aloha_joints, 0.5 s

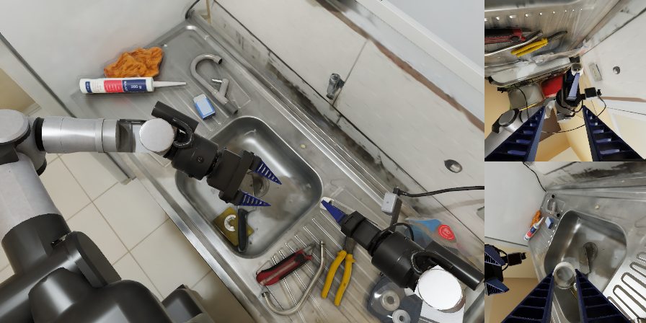R joints -60 -36 33 -68 -110 65 -95, 474 32 158, 10 90 -43, 43 -43 -79, 29. L joints -8 85 -16 -121 143 26 6, 380 135 210, 44 -81 -39, 88 32 34, 53. Camera 197 30 925, 24 27 -93, 75 -67 0
[-0.143, 1.477, -0.287, -2.120, 2.496, 0.456, 0.112, 0.51, -1.047, -0.637, 0.579, -1.178, -1.923, 1.131, -1.661, 0.28]

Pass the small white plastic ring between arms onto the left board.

[-0.145, 1.466, -0.297, -2.113, 2.487, 0.457, 0.118, 0.52, -0.861, -0.485, 0.399, -1.076, -2.140, 1.248, -1.910, 0.23]
